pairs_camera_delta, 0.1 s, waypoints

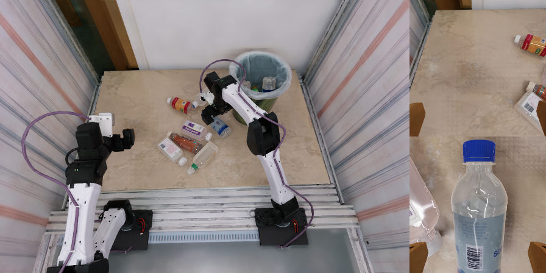R 52 -93 1066, -9 40 91, 77 -55 32, 83. L -321 -15 817, -4 -44 90, 100 -4 3, 92. Camera 969, 0 -49 -87

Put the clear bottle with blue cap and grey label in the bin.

R: position x=-15 y=+7 z=+43 rotation rx=+1.8 ry=-0.4 rz=+0.5 grip=+1 | L: position x=-1 y=+0 z=+0 rotation rx=+0.0 ry=+0.3 rz=+0.1 grip=+1
